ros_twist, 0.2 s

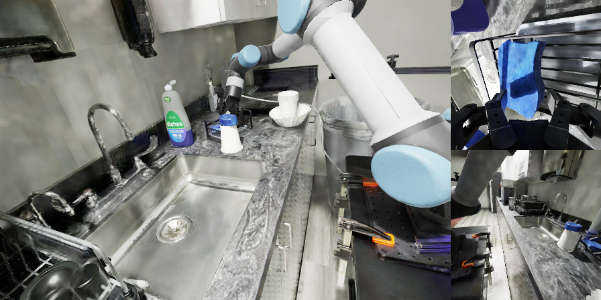R 652 -308 70, 10 60 -79, -44 -69 -58, 54. Camera 275 530 421, 39 -80 -46, -92 -36 -15

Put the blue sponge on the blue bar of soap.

twist: {linear: {x: 0.003, y: 0.000, z: 0.011}, angular: {x: 0.07, y: -0.03, z: -0.01}}
gripper: {position: 0.054}
